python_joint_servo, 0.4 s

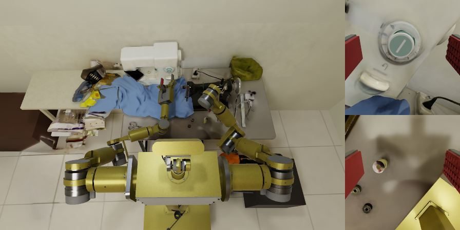R joints -53 108 -136 100 5 -141 -77, 443 -243 150, 11 -17 -98, -80 -60 1, 72. L joints -116 -102 163 -59 72 65 -136, 705 50 201, 100 -6 -1, -4 -83 56, 75. Camera -168 13 1335, 46 0 -89, -1 -100 -1
right.servo_j([-0.928, 1.890, -2.366, 1.749, 0.085, -2.458, -1.344])
right.gripper.move(0.072)
left.servo_j([-2.029, -1.777, 2.845, -1.022, 1.262, 1.130, -2.370])
left.gripper.move(0.075)

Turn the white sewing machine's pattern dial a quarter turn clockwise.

right.gripper.move(0.075)
left.servo_j([-2.111, -1.982, 2.733, -0.583, 1.410, 1.093, -2.581])
left.gripper.move(0.062)
